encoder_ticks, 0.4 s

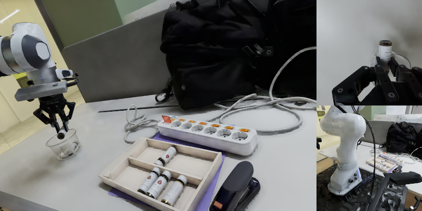R joints 3 32 29 -123 -8 151 -5, 462 319 125, -10 13 -99, -63 76 16, 23. Camera 94 -331 351, 79 50 -37, 41 -86 -30
2077,2408,2375,645,1960,3764,1994,23

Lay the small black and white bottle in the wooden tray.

2011,2355,2382,548,1933,3799,1881,0
